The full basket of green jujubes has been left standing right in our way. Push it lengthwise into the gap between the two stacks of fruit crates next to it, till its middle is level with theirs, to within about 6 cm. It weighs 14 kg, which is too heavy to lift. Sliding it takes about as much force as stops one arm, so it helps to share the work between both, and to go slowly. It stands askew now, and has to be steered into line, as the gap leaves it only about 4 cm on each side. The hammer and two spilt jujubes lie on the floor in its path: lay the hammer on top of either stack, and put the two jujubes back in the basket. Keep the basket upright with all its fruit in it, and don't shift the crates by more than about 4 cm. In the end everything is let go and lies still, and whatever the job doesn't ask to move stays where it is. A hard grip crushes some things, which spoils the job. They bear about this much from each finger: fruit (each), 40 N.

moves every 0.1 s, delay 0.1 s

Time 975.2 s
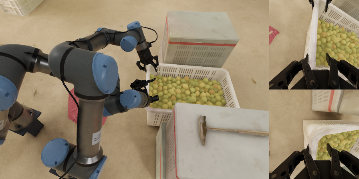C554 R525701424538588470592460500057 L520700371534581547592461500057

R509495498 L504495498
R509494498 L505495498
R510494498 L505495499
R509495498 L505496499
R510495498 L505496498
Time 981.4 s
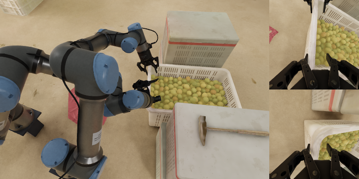C554 R526703423538588470592461500056 L522700370534581547592462500058

R500495500
R497499501
hold
hold
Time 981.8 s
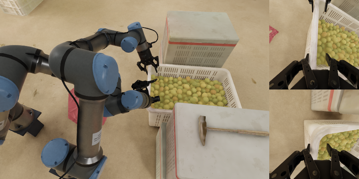C554 R526701423538588470592460500056 L522700370534581547592461500056

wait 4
R502501500 L500501500
R503502499 L501503500500500498500
R504502499 L501505500
R504502499 L501506500
R504502499 L501505500
R504501499 L502502500
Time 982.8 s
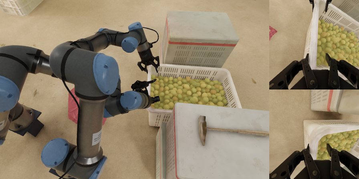C554 R527702423538588470592460500056 L522701370536580547591459500056

R504500499 L502500500
R504499499 L502500499
R505498499 L502500499
R505498499 L502499499
